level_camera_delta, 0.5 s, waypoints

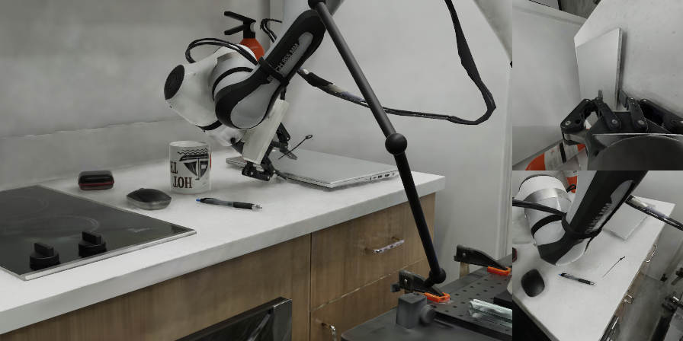R 64 282 1462, 64 57 52, -44 82 -35, 41. Camera 316, 0 20 98, 100 0 0

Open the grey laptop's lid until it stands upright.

R501499502499499501501
